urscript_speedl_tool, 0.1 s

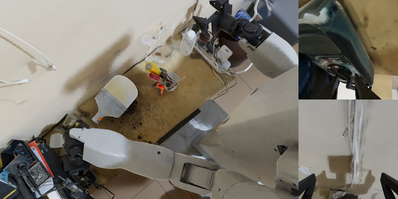R 209 792 505, -65 36 67, 72 0 69, 89. L -261 913 -95, -10 85 -52, 93 26 25, 23. Camera 970, 0 98 20, 100 0 0

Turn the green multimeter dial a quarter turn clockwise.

speedl(in_tool([0.000, 0.000, 0.000, 0.00, 0.00, 0.00]), a=5) # right
rq_move(0) # right
speedl(in_tool([0.004, 0.000, 0.009, 0.05, -0.04, 0.08]), a=5) # left
rq_move(211) # left
